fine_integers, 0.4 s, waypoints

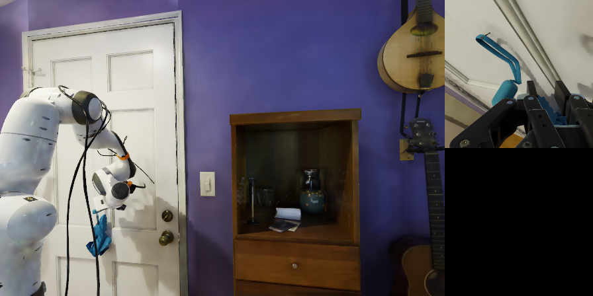R 484 419 -407, 36 85 -39, 68 -52 -51, 26. Camera -155 -722 -97, 84 55 -1, 55 -84 -2
48449,41942,-40728,-19904,-5992,-8806,2648

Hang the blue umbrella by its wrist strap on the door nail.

46099,40261,-40513,-19770,-5901,-8226,2653
